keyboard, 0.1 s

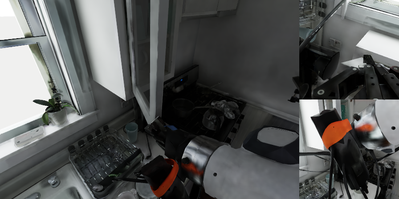R -2 306 297, -56 35 75, -41 -90 11, 0. Camera 855, 0 56 83, 100 0 0

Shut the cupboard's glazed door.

> d13 w6 e1
